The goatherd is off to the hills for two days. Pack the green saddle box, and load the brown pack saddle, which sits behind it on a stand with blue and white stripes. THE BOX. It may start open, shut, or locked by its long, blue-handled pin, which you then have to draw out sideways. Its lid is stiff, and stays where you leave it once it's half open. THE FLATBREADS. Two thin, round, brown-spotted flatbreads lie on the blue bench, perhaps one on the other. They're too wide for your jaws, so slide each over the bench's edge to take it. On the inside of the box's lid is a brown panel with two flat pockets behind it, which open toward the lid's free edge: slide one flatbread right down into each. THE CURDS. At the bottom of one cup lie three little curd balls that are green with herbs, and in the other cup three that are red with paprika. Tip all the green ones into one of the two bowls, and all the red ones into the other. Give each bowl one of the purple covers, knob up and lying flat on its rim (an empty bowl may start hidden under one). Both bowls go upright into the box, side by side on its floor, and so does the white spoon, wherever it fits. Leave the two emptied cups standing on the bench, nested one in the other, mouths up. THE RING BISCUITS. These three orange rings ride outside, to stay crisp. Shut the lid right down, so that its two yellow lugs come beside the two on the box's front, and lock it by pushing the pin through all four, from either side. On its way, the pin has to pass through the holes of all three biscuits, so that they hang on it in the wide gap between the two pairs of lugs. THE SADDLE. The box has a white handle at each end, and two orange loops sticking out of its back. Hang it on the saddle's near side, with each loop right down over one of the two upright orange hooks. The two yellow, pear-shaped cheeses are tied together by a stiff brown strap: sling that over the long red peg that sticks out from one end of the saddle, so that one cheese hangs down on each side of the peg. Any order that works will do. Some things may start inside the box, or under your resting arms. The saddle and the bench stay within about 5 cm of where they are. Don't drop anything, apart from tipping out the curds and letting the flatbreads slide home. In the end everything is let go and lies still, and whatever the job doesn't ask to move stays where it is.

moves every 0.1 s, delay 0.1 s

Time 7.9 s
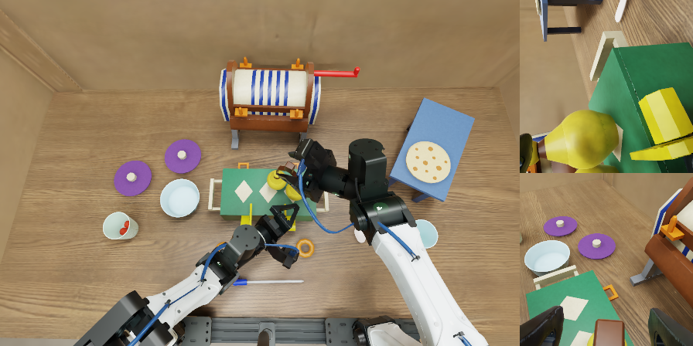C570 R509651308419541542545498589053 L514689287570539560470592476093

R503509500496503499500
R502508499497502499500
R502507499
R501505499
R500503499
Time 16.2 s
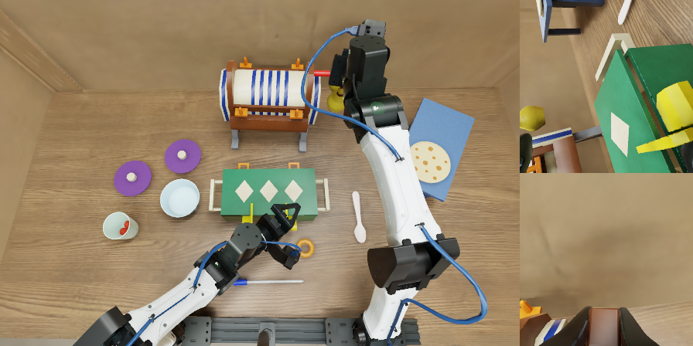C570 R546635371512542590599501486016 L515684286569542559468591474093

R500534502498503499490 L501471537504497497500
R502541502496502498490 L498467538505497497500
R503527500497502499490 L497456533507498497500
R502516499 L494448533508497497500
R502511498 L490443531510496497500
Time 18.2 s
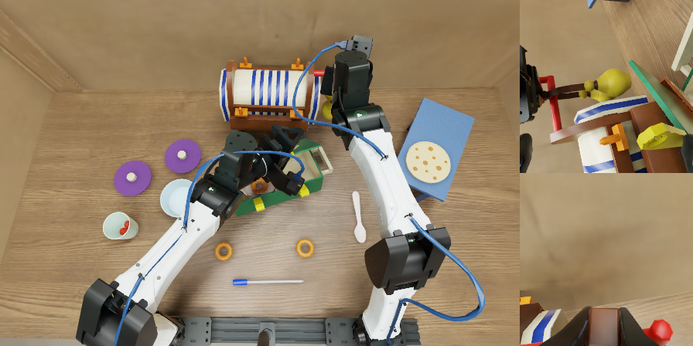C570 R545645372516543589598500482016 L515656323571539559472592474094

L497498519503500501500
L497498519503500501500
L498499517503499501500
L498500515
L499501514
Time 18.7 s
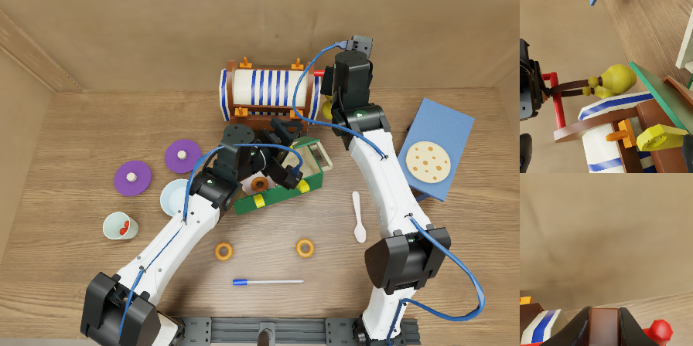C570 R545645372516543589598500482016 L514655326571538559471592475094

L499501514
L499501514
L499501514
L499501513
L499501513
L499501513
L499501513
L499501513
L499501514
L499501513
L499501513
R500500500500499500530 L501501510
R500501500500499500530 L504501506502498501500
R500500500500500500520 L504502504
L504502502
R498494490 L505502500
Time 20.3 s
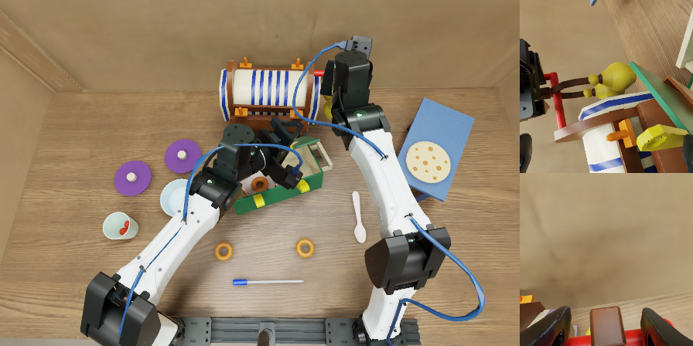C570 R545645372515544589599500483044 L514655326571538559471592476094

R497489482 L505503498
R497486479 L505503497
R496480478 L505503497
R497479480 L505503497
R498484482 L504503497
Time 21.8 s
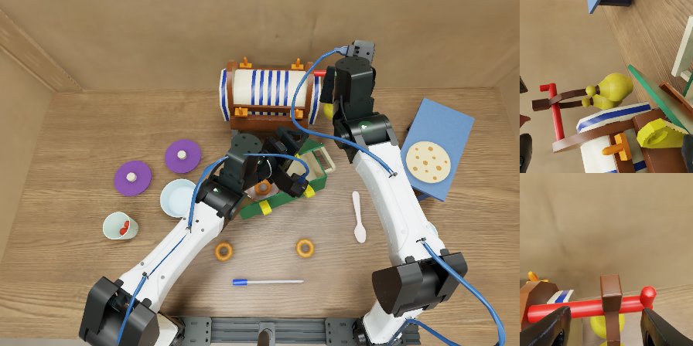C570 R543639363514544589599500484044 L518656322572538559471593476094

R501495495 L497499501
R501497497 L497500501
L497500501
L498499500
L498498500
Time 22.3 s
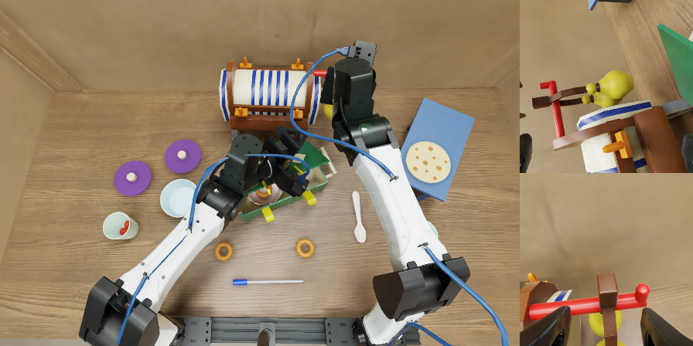C570 R543638361516543589598500482044 L517656322570538560471593476094

L499497499
L499497499
L500497499
L500498499
hold
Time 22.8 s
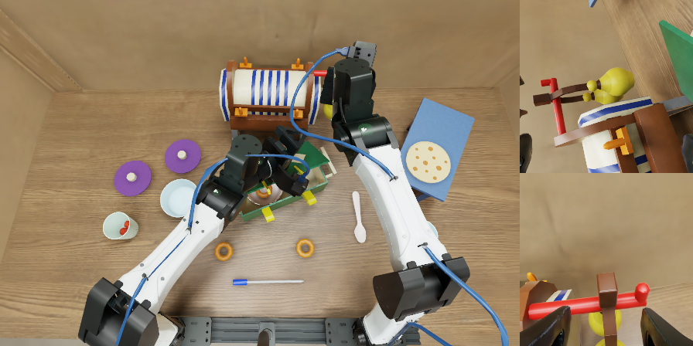C570 R543638361516543589598500482044 L517656323570537561471593476094

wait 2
R510510495498498499500 L497494492498498500487
R520519489497496498500 L494488484497496501487
R528524484496494498500 L492482479497494500494
R527514487497494498500 L493482485498494499500
R523513486497491498495 L488494482496491500488
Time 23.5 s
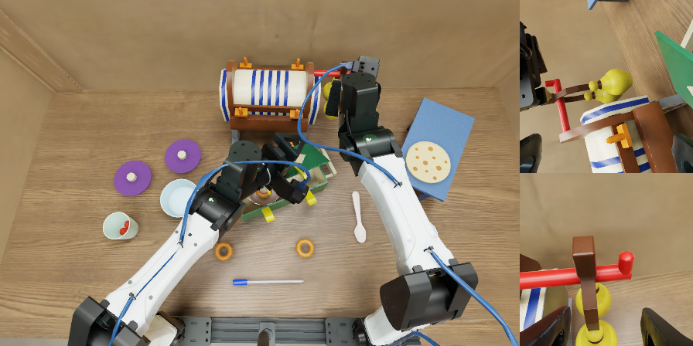C570 R549646357515547587599499483044 L516651317568539562469592475082

R519516484498487499495 L483506477494489502488
R520523480497485499500 L479510472492487503494
R516519484497487499500 L482505480494488501500
R509520483497485499500 L481505480495487501487
R504521482497483499500 L479512476494486502487
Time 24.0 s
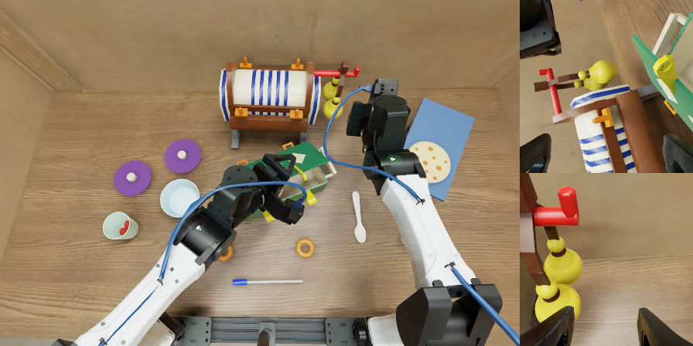C570 R559655350508551586600498492040 L509651305560545567469589467067

R505523479496483499500 L479515472493485502494
R500524478497482500493 L478516474494484502488
R493525477497482500493 L478520476494483502488
R489524477497482500500 L478524478494483502494
R482523477498482500500 L479527481494483502487
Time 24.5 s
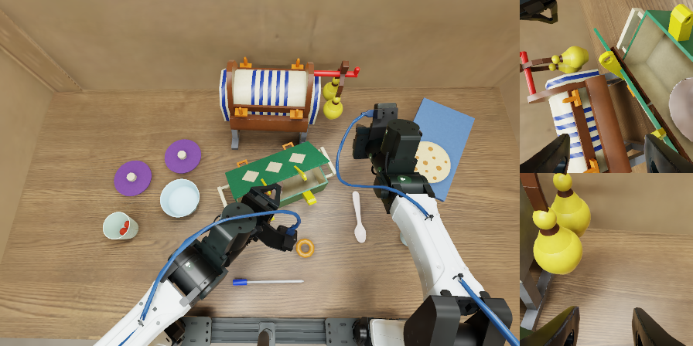C570 R560667340494557582600498509033 L502656291548552570469585458046

R478521477498482500500 L479528483495483502488
R473521476498482500500 L480530484495483502495
R477515483499485500500 L483524489496485501500
R477516483499486500494 L488514497498489500500
R478517484499486500494 L492506503499492499500
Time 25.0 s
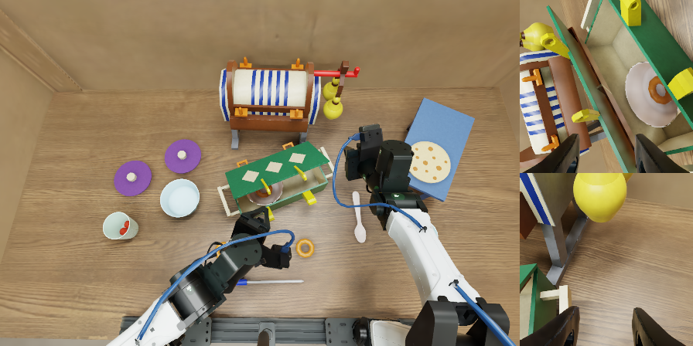C570 R554677331481561577597500525032 L496666282535558574473582449035

R479518483499487500500 L496503503499495499500
R481515485499488501500 L498503503499496500500
R486508490500490501500 L498503502499497500500
R489505495501492501500 L499503502499497500500
R490505498502493500500 L499503502
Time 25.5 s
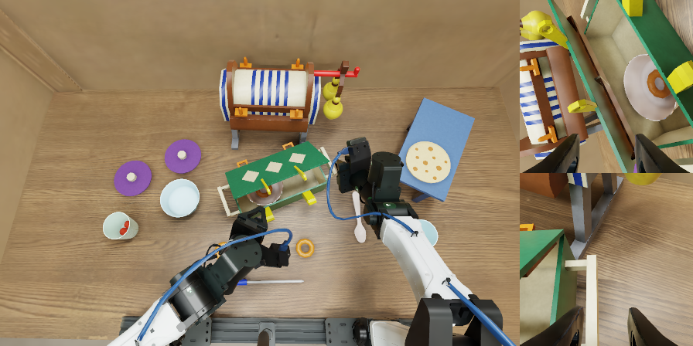C570 R549685325473563573594501534028 L495666282532557576475582448035

R491508498501494500500 L500503501
R491511498500495500500 L501503501
R492513499499495500500 L501503501
R492515499498495500500
R493518499497495500500
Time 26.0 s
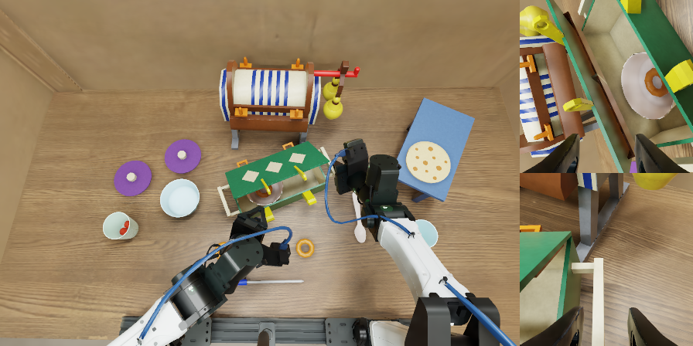C570 R547685325472561574593499536028 L495667283531558576476581447035

R493519498497495500500
R494516498497495500500
R494513498497496500500
R494511498498496501500
R495511498498496501500
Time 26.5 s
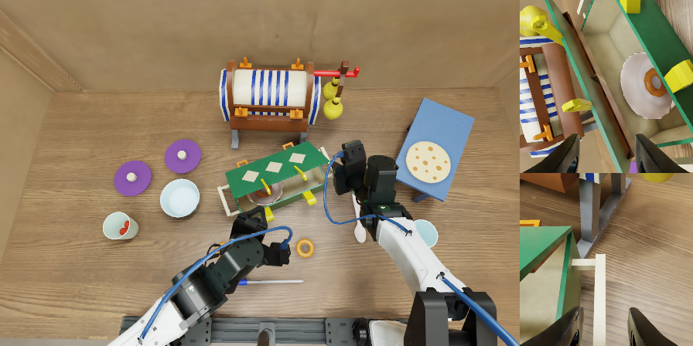C570 R547687325471561574593499537028 L495667283531558575476581447035

R495511498498496501500
R496509499498497500500
R498505500
hold
hold
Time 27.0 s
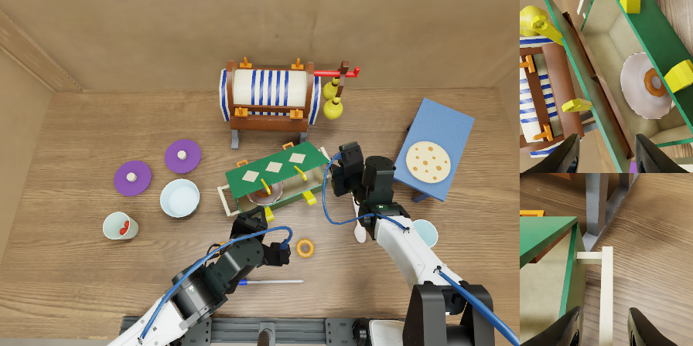C570 R546690324469563571592501539028 L495667283531558575476581447035

hold
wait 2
R499506503
R499512505
R498517505498500500500
R498516502
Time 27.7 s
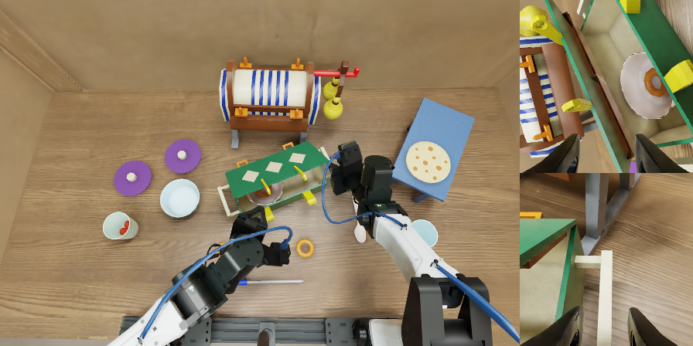C570 R545692326468562572592500540028 L495667283531558575476581447035

R498511502
R498507504
R499507503
R499508503
R498508503501500500500
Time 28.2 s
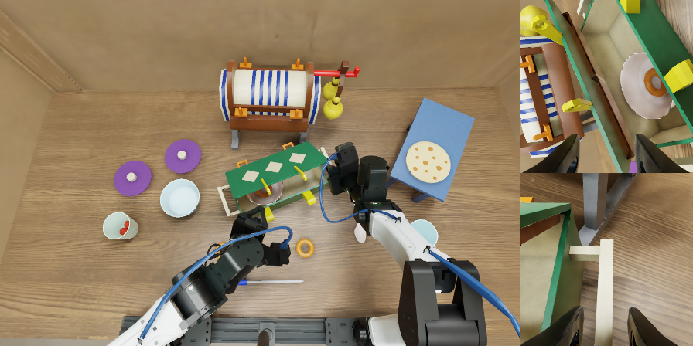C570 R545697327468563571591501540028 L495667283531558575476581447035

R498506502
R499505500
R500505498
R500504498
R500503498
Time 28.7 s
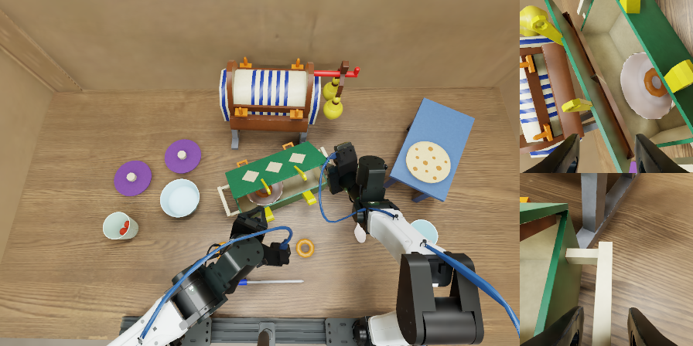C570 R544698328468562572591500541028 L495667283531558575476581447035

R500503498499500500472
R500502498499500500472
R500502498499501500492
R501502498499500500492
R501502499499500500492
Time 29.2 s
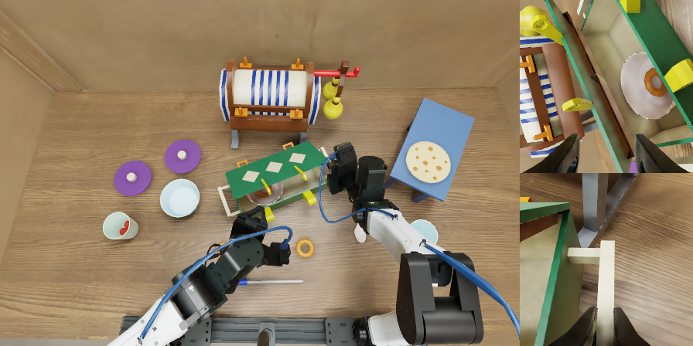C570 R544698328468562572591501541010 L495667283531558575476581447035

R500502499
R501502499
R501502499
R501502499
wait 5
R498498489500504500492
R497495479501507501491
R498495470500511501492
R494496467500512502492
R490495469500512502492
R489495470501512502492
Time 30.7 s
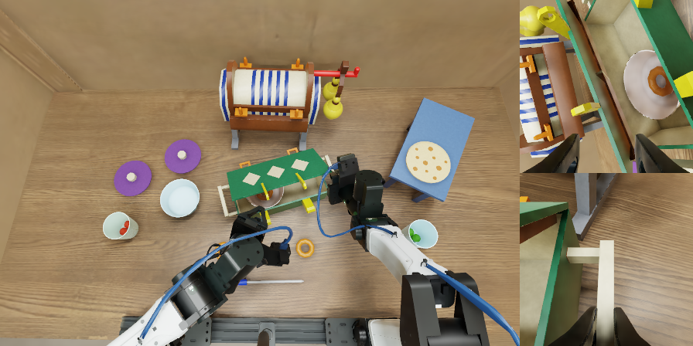C570 R546698319477562575596500529010 L495667283531558575476581447035

R488496469501513502492
R489497469501513502492
R490497479501509502492
R491497481501509503491
R491496481501509503491
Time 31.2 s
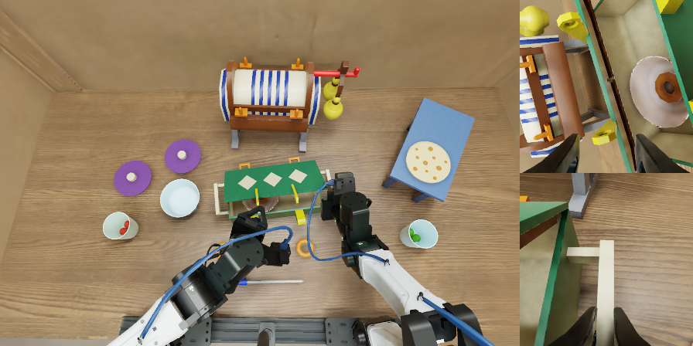C570 R544698309489562578599500514010 L495667283531558575476581447035

R491496480501509503491
R493498483500508502491
R494498486501507502492
R494499488501506501492
R495500488500506501492
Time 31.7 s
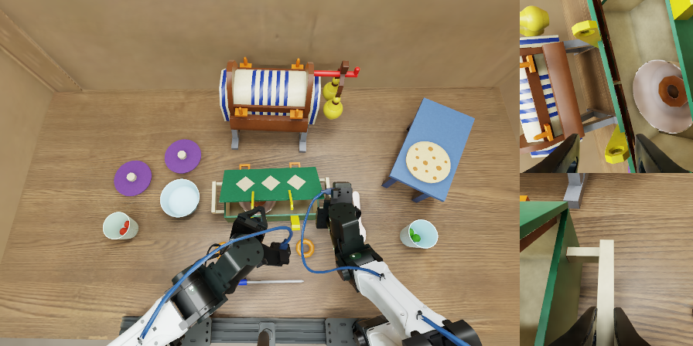C570 R542698302497562578600500504010 L495667283531558575476581447035

R496500488500506501492
R496500489500506501492
R496501490500505501492
R497501492501504501492
R498500494501503501492
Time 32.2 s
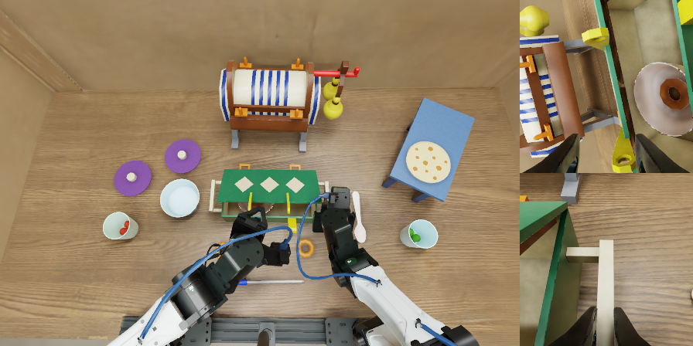C570 R541698300501562578600499499010 L495667283531558575476581447035

R498502494
R498502495
R498502495
R498502495
R498502495
R498502495
R498502495
R498502495
R498502495
R498502495
R498502495
R498502495 L502513507499498501500
R498502495 L503526514498497502500
R498502495 L501532515496496503500
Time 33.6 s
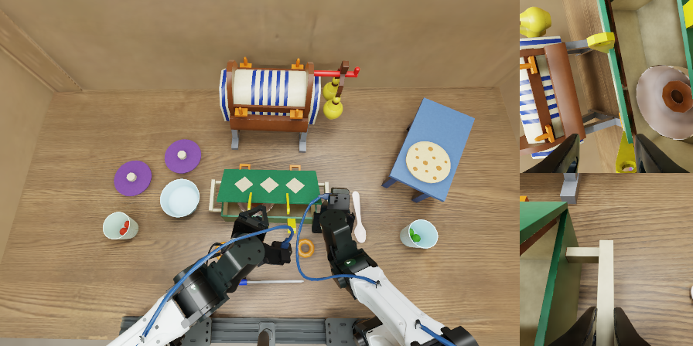C570 R541698299502562578600499498010 L496668284531557576477582448035

R498502495 L500534516496496503500
R498502495 L500533519498496502500
R498502495 L503529524499497501492
R498502495 L503525526499498501492
R498502495 L500504528
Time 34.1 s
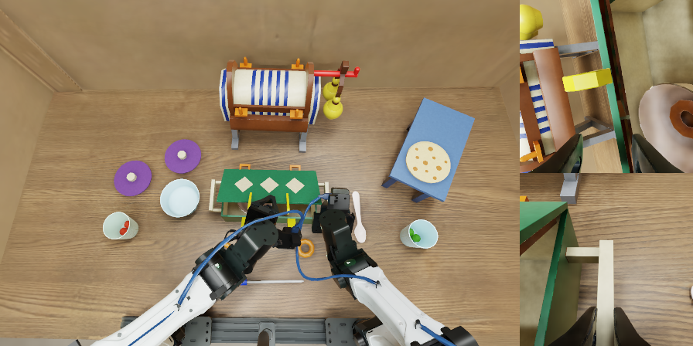C570 R541698299502562578600499498010 L501677293529557577479582447029

R498502495 L501481529500499499500
R499502495 L500466534498499499500
R499502495 L499465537495499501500
R499502496 L498470539492500502507
R499502496 L497474540490500502507
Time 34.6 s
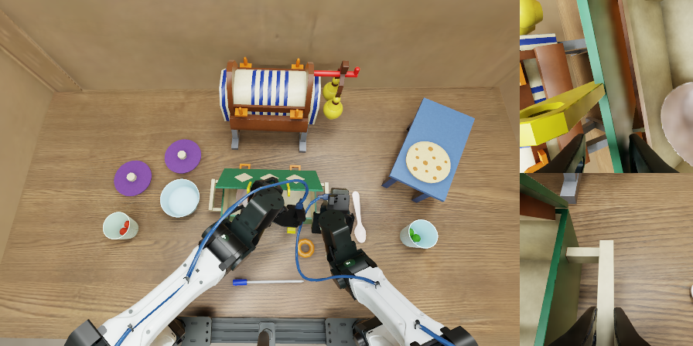C570 R541698299502562579600499498010 L502671304526564572476577440029

R499502497 L497481540489500503508
R500501498 L496485540489500503500
R500501498 L495490530494500501500
R499501498 L495494526495500501505
L494497523494500502505
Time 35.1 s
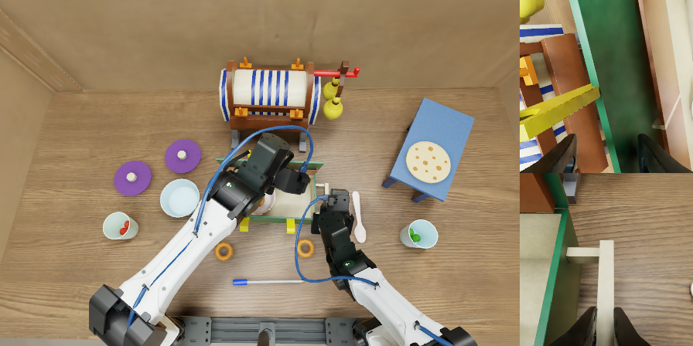C570 R541698299503562579600499497010 L503665318523576561473565429039

L494499524494499502500
L493500522495499501500
L493501515497499501500
L493502513496499501506
L493503512495499502506
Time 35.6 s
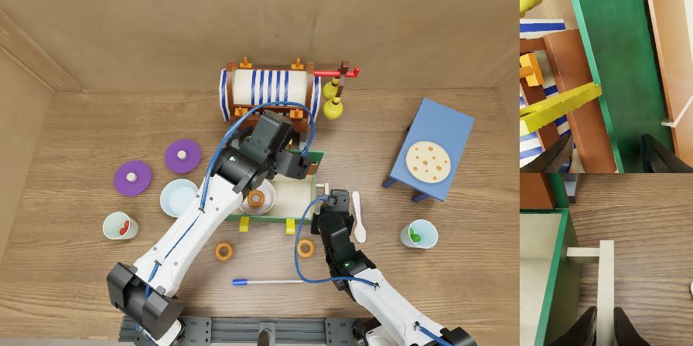C570 R541698298503562579600499497010 L503664324521581555471559425044

L493505513494500502500
L493507513494500503500
L493507513494500503500
L492507512495499503500
L492506510497499501500
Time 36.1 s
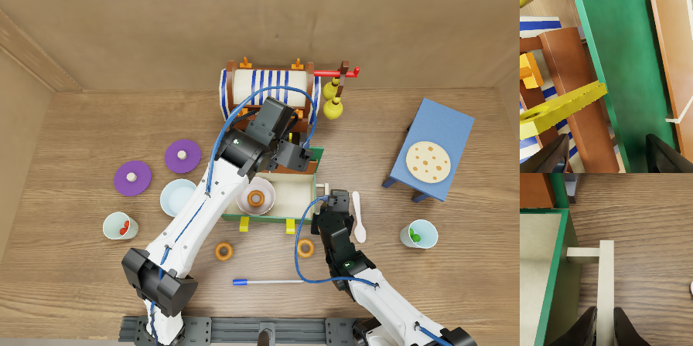C570 R541698298503561579600499497010 L503664327519585549468552421048

L492505507
L492505504
L492506504
L492506503
L492506503
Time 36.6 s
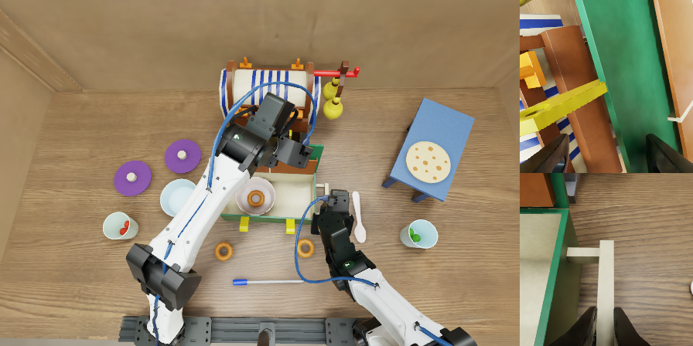C570 R541698298503561579600499497010 L503664329519585548468552421048

L493506503
L495506502
L497505501
L499503500
hold
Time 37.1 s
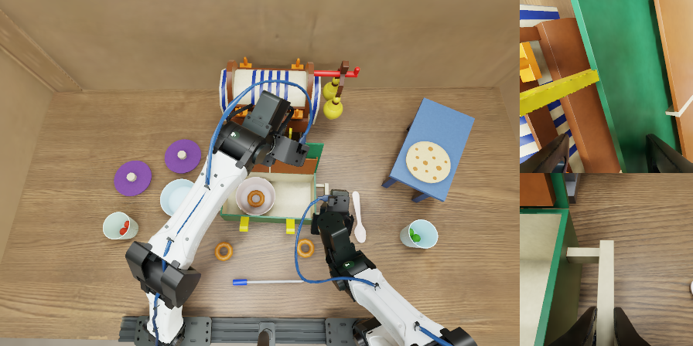C570 R541698298503561579600500497010 L501665330518586548469551420048

hold
hold
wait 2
R500500500500500501518 L497495491
R500500500500500501518 L494492482
R501499501500499500513 L493484470499500501500
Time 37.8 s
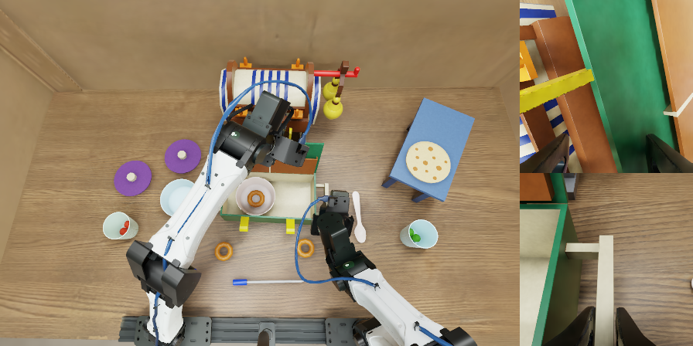C570 R541700297503563578600500496019 L500666329517587546468549419048

R499495505 L494470462500500500500
R498495505 L497465467
R497488508503498499500 L499485469500497500493
R497481510504499500500 L498512470495494502493
R496473513505499500500 L495531468490492505500
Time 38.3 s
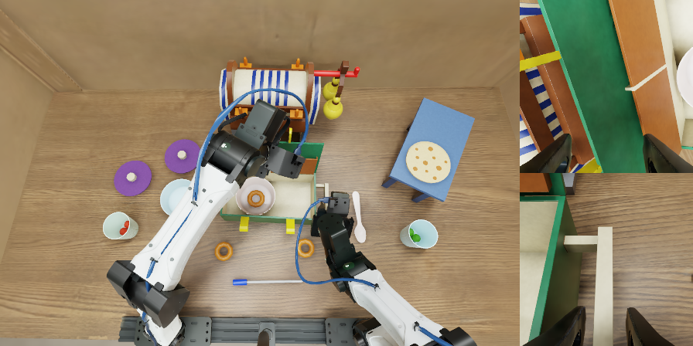C570 R541700297502564577600501496026 L497661320514588545468547418043

R496472514506500501500 L496524475492493503500
R497465513508500501500 L497521477494493503492
R497457510509501501500 L497525477493493503492
R497450509510501502500 L496532475492492504500
R497453511511501502500 L498525479494493503500
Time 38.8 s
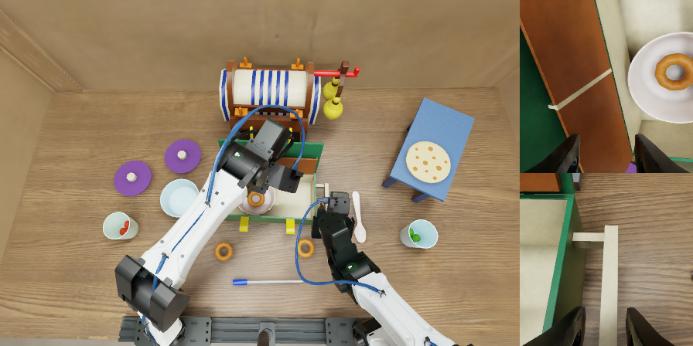C570 R540697295500566575600501499026 L494675311504594533471533410034

R505459512509501498500 L498527480494493503494
R513465510506501494500 L498532479494492504494
R518465511505500492500 L497539476492492505500
R528465515505497487511 L496540484493492503500
R534467517504494482511 L496540494495492501500
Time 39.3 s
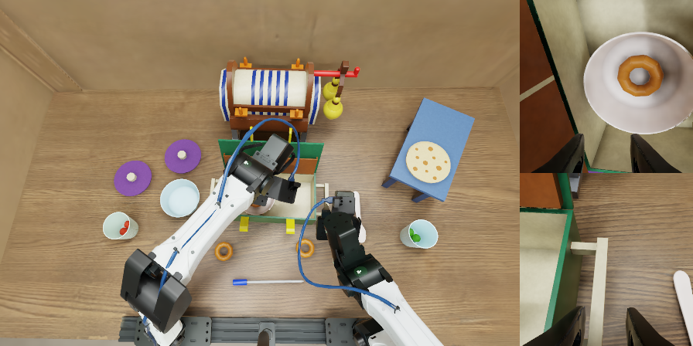C570 R543691294502567574600496500029 L492686305496597524477523405029

R537470518502491478512 L496529496497494501500
R536472519501488476508 L497518494497496501500
R536473519501486476511 L497509494498497500500
R536476519500485475508 L498506495
R536477518499485474510 L498506495
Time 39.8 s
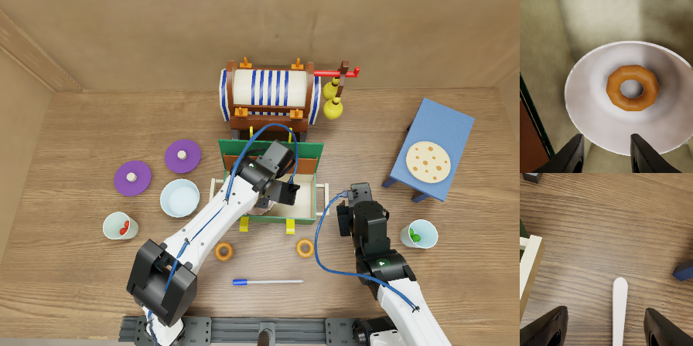C570 R558688296511570570596474512049 L491693304494597522481520404029

R537477518498485474507 L498507495
R538476518498485474511 L498505496
R539476518498485474508 L499502498
R539476518499485473510
R540476518499485473507
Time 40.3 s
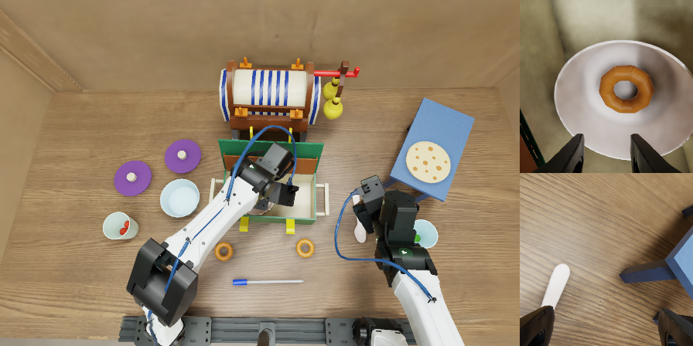C570 R572686299518572567582451531066 L491695303493598520482519403029

R541475518499486473511
R542474519499486473508
R542474518499486472511
R541475517498486473507
R531477514499490479500
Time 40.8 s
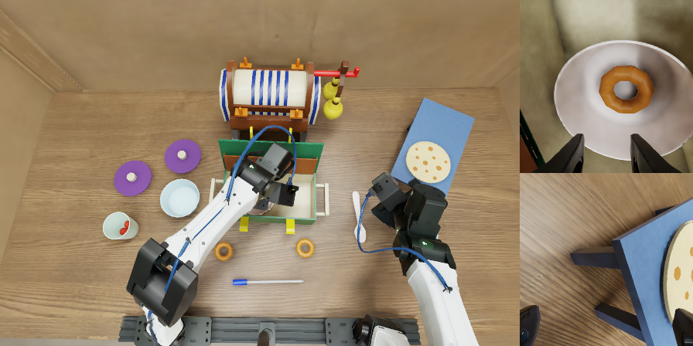C570 R587684302527571565559434547083 L491695303493598520483519403029

R528478515500491481507
R527478515501492483507
R528479514501494484500
R523480513502495486500
R518483513503497489500
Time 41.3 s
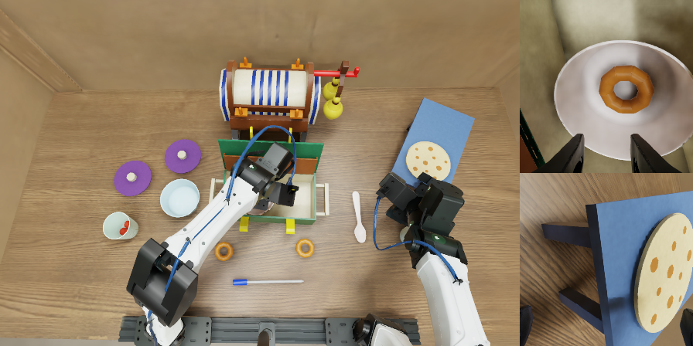C570 R595683304531569565541429557091 L491695303493598520483519403029

R516486513503498491500
R515489512503499492500
R514490511503500493500
R514491510503500494500
R514493509502501494500
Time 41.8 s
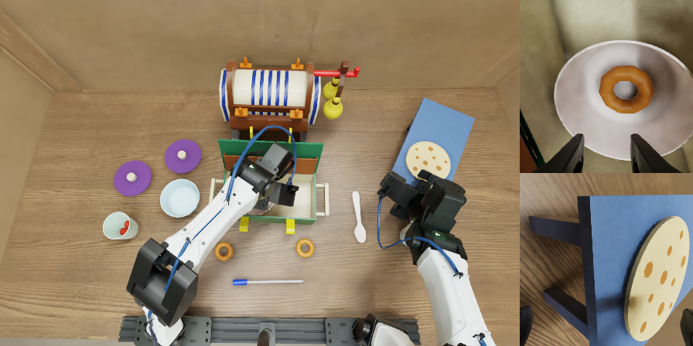C570 R597684306532567567533426559091 L491695303493598520483519403029

R513492508502501495500
R511490506502502495500
R511488506503502496500
R511487506503502496500
R511487506503502496500
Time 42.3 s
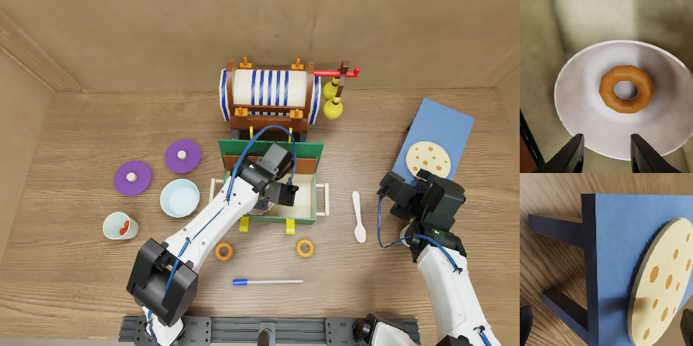C570 R598685307532568566532427560091 L491695303493598520483519403029

R511487506503502496500
R510487506503502496500
R508489505503502497500
R505493502502502498500
R504497500
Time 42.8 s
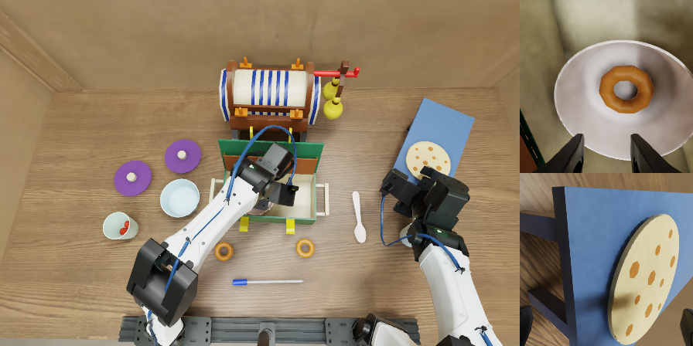C570 R599683309533565568530424558091 L491695303493598520483519403029

R503498500
R502498500
hold
hold
hold
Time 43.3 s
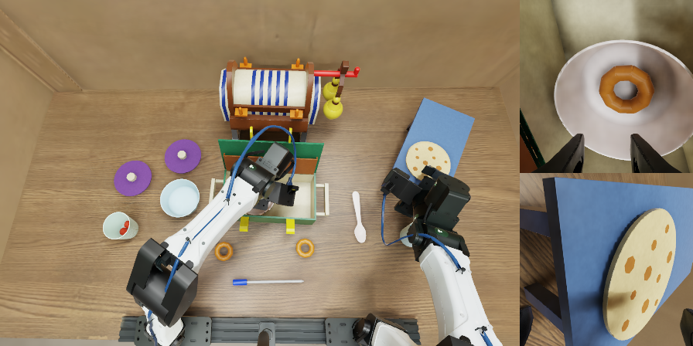C570 R600682309535565568530424557091 L491695303493598520483519403029

hold
R505508511 L499514502
R511516521 L497529503
R509518517 L496528501
R506522511 L496531500497500503500
R504520511 L498535504498501502500
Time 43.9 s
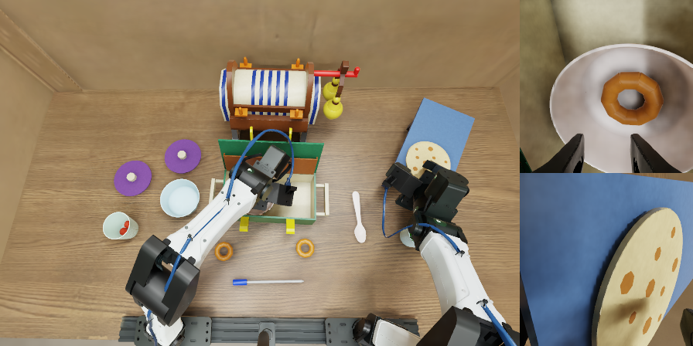C570 R604686314536564568531423556091 L491700305495597523484522404029

R502526508 L497543504497501503500
R499530502 L495548502495501504500
R497523498498498501500 L495537499495501504500
R495520492496498502500 L496525497495502504500
R494518491495498502500 L497516497496502503500
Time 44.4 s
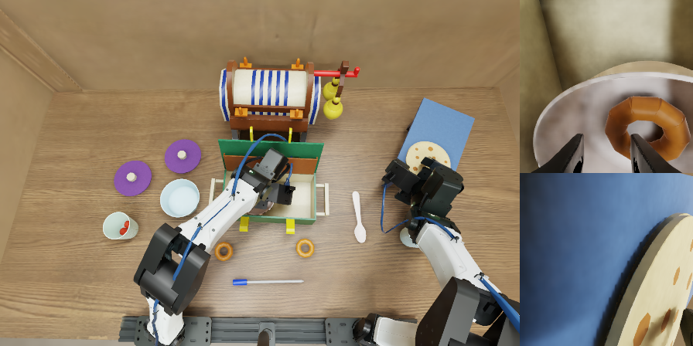C570 R606691319537561570530421553091 L491709308495597524485523404029

R494516491496498502500 L498515498497502503500
R488516485496498502500 L498515498497501503500
R483516479496497502500 L498515497497501503500
R481513474496498502500 L499513498497501502500
R480513470495498502500 L500507499
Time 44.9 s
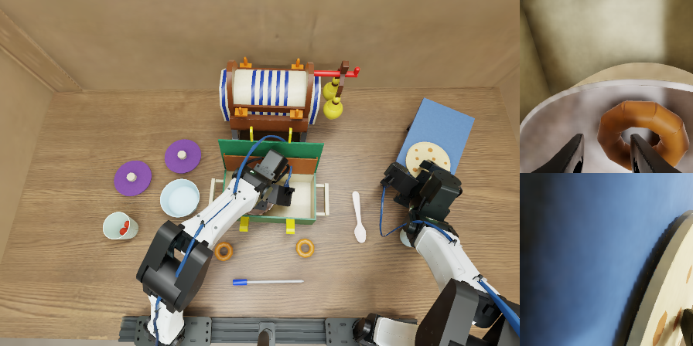C570 R605692316537561570529421553091 L490712307494597522484521404029

R479513471495498502500 L501502500
R479513471495498502500
R480513471496499502500
R480513470496499503500
R484506477496499503500
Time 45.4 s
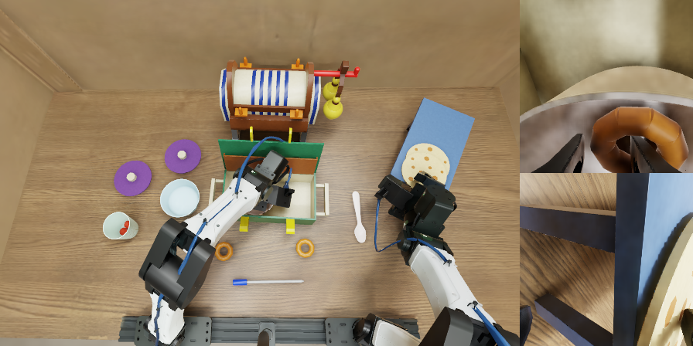C570 R600692308537561570529421554092 L490714307493598521483519403029

R488500484496500503500
R491496490497500502500
R492496494
R494493498
R494491499
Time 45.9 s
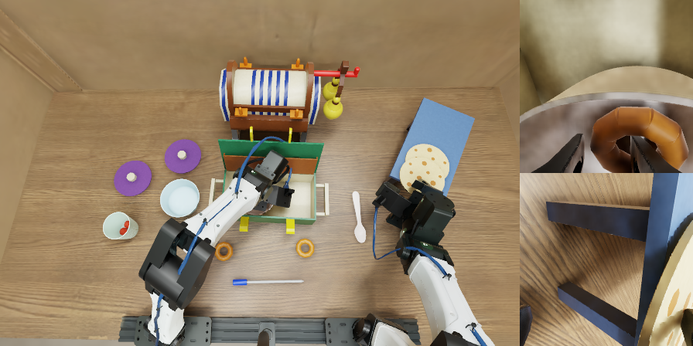C570 R598692303536565568529424557092 L490714307493598521483519403029

R495488500
R495485502
R496483503
R496481504503500501500
R497483504504500500500
